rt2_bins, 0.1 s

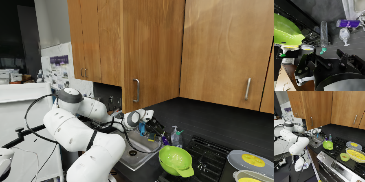R 521 223 238, 72 -36 -59, 44 90 -1, 88. Camera -97 -447 722, 48 85 -20, 87 -49 0

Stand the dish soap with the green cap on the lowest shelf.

0 129 126 127 127 127 128 0
